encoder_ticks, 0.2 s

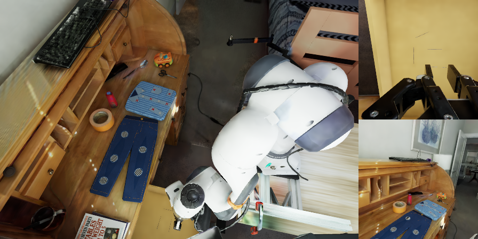R joints 53 26 -9 -144 -9 176 55, 345 331 150, 12 3 -99, 3 100 3, 29. Camera 315 458 1109, 11 -52 -85, -98 -20 0
2653,2339,1941,415,1944,4046,2674,29

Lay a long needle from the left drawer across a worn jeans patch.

2706,2356,1892,432,1932,4034,2701,29
